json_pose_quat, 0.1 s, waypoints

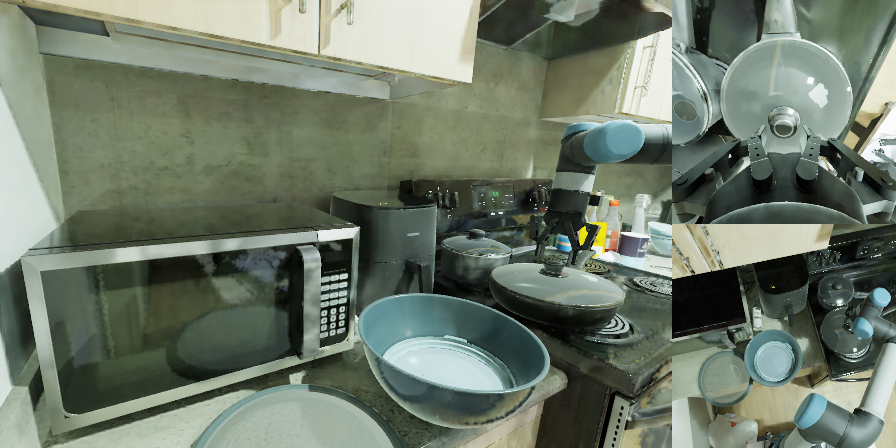R 600 -308 189, -3 14 -99, -98 -20 0, 54. Camera 171 486 407, 88 -44 -21, -44 -90 3
{"arm": {"position": [0.600, -0.308, 0.189], "rotation": [0.047, -0.772, 0.631, 0.056], "gripper": 0.054}}

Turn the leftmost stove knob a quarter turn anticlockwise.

{"arm": {"position": [0.627, -0.299, 0.249], "rotation": [0.045, -0.772, 0.632, 0.057]}}
